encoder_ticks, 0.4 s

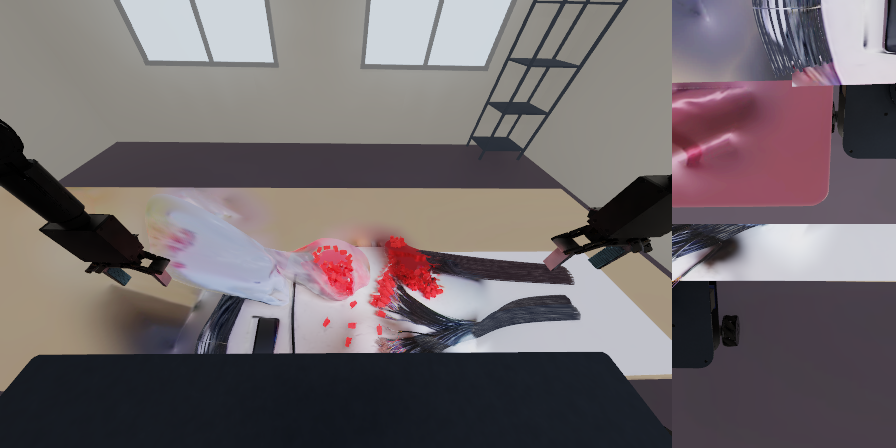R joints 31 3 -105 99 119 19, 352 -492 520, 1 -2 -100, 2 -100 2, 84. L joints -18 5 -114 82 -105 152, 371 433 418, 1 1 -100, -1 -100 -2, 84. Torso joints 404. Base. Camera 105 -2 893, 70 -2 -72, -1 -100 2
2405,2083,850,3179,3405,2268,84,1848,2100,753,2986,848,3773,84,404,0,0,2048

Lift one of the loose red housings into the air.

2404,2083,850,3179,3405,2268,84,1848,2100,753,2986,848,3773,84,404,20,2,2048
